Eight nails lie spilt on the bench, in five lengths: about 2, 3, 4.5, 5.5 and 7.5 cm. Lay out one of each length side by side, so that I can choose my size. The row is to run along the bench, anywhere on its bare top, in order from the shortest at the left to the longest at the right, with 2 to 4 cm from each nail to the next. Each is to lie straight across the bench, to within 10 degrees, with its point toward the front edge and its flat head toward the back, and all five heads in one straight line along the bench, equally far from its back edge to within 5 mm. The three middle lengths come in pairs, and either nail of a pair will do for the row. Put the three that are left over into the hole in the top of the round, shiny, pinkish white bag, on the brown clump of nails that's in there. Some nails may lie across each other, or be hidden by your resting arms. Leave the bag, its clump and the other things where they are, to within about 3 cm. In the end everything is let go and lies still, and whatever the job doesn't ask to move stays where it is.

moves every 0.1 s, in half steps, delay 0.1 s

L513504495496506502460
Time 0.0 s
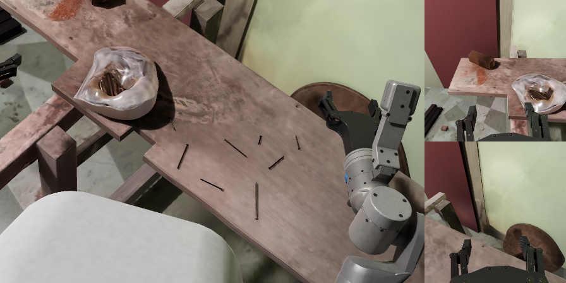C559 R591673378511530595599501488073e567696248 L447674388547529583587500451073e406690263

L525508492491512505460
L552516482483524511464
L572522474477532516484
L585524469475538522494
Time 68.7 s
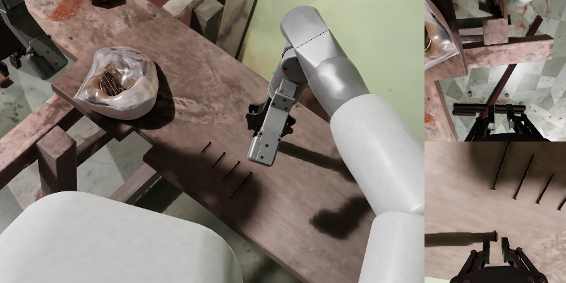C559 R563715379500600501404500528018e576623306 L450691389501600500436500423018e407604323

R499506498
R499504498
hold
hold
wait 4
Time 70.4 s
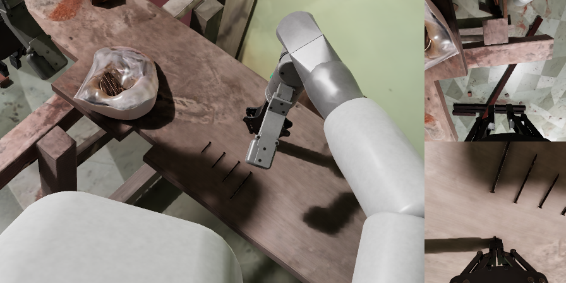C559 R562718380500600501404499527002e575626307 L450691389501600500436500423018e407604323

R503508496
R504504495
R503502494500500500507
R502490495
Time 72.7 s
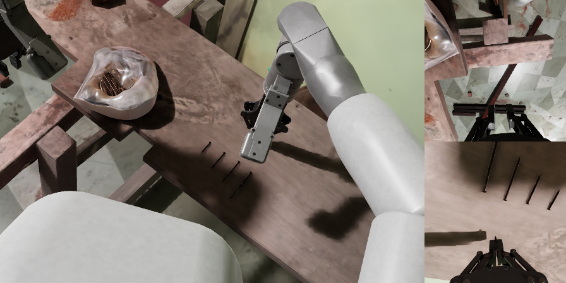C559 R558713379500600501406500534002e575623306 L450691389501600500436500423018e407604323

R392500500500528500500
R391506498500530500500
R409518498500526500500
R433524496498520501500
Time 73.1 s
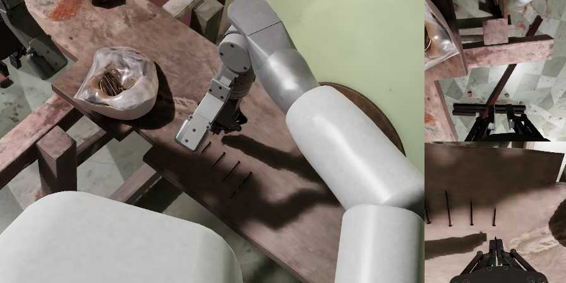C559 R538714379500600501415500553002e567624309 L450691389501600500436500423018e407604323

R464522496498512501500
R485518497
R497510499
R500506500
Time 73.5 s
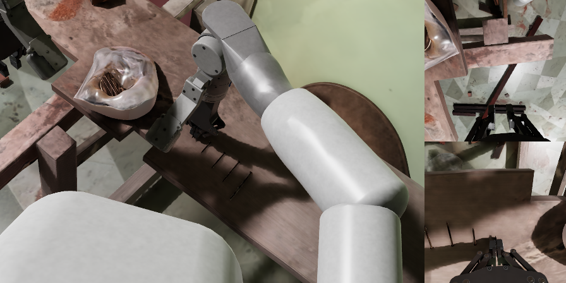C559 R531717379500600500419500559002e562627310 L450691389501600500436500423018e407604323

R503504501
R502504499
R502504499
hold
hold
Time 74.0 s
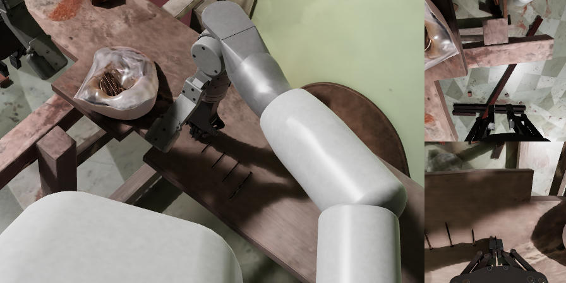C559 R531717379500600500419500559002e561627310 L450691389501600500436500423018e407604323

hold
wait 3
R502500504
hold
hold
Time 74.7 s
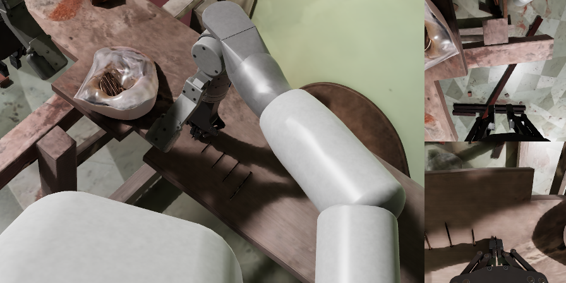C559 R531717379500600501419500559002e561627310 L450691389501600500436500423018e407604323

hold
hold
R501498497499500498517
R501496497500500500517
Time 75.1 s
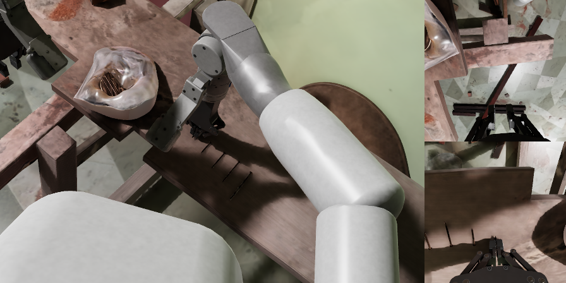C559 R531717379500600500419500559004e561627310 L450691389501600500436500423018e407604323

R498492501500500500512
R499486503
R499460503
R499434503
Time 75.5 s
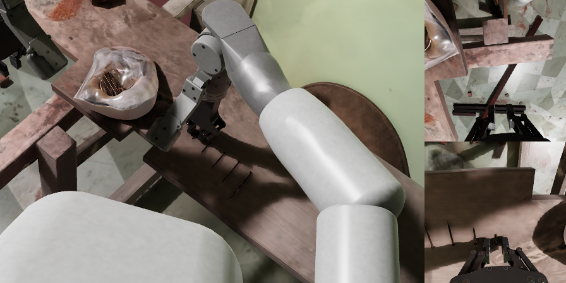C559 R531716379501600500419501559018e561626310 L450691389501600500436500423018e407604323

R500412504
R499402503
R500422504
R498446505
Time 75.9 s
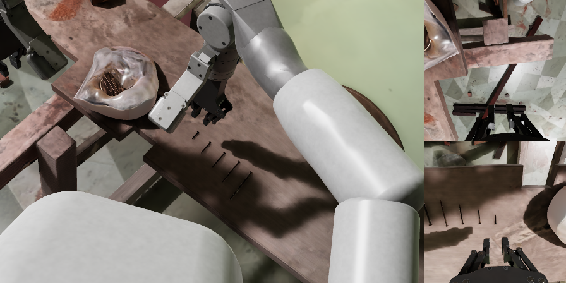C559 R531700379501600500419501559018e563618309 L450691389501600500436500423018e407604323

R498474501e496474497
R499488503e495480498
R504496503
hold
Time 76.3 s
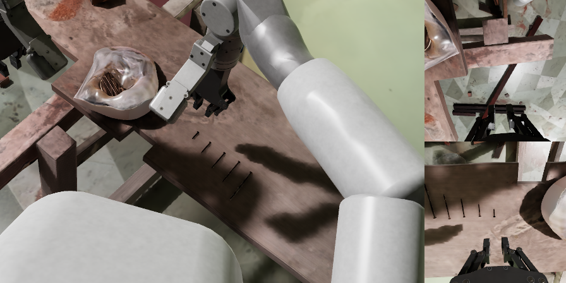C559 R531695379500600500419500559018e563614308 L450691389501600500436500423018e407604323

R498496501
hold
hold
hold
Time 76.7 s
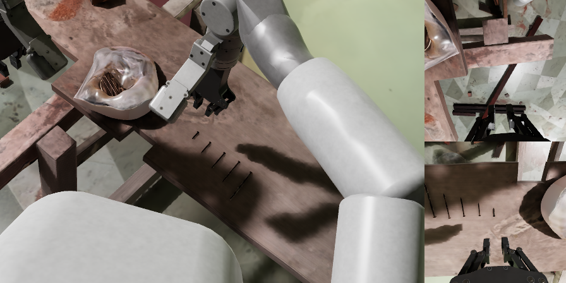C559 R531695379500600500419500559018e563614308 L450691389501600500436500423018e407604323

hold
R506504495
R511508487
R529524469
R540538455
R553552437e569472473
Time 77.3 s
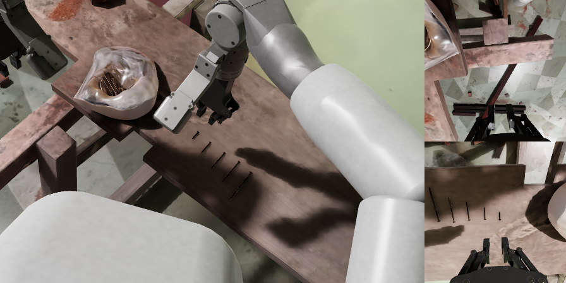C559 R534698375500600501419500559018e569612307 L450691389501600500436500423018e407604323

R557558428e568472470
R564556424
R563552425
R549544439
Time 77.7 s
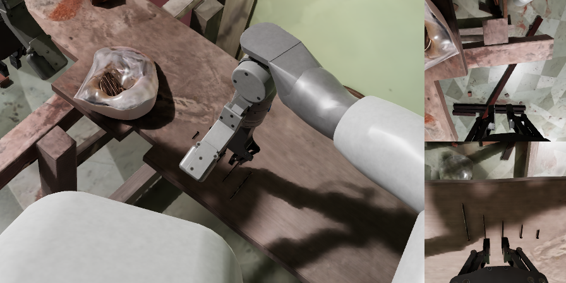C559 R545710361500600501419500559018e583608301 L450691389501600500436500423018e407604323

R538536451
R520524474
R510514488e519518493
R501508497e512516496
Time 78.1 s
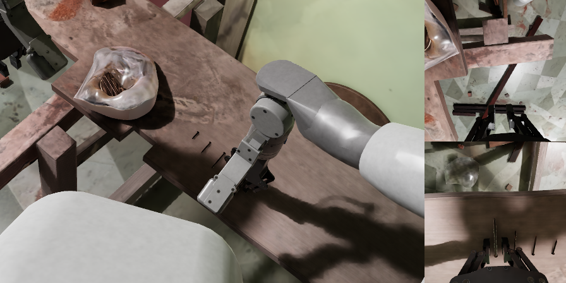C559 R552716354501600501419500559018e590608297 L450691389501600500436500423018e407604323

R497506495
hold
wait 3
R500506500500502500495
R500510500500500500495
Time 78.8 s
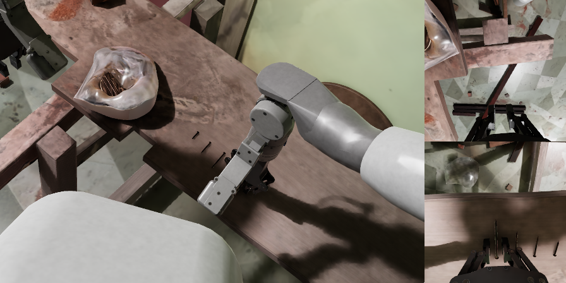C559 R552717353500600500419500559017e591610297 L450691389501600500436500423018e407604323

R500512500500500500494
R500510500500500500495
R502508499500500500495
R502508499500500500495
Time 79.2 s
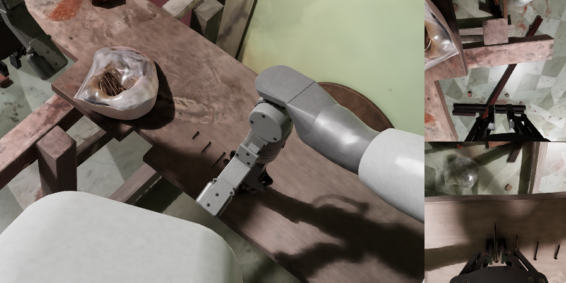C559 R551718353500600501420500559009e591611297 L450691389501600500436500423018e407604323

R504506498499500498495
R504506498
R504506498e506512499
R504504498e506512499
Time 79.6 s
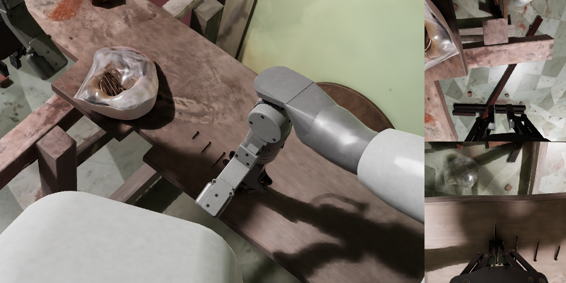C559 R551719353500600501419500559003e591611297 L450691389501600500436500423018e407604323

R504502498
R504498498500500500507
R505494502
R506490503
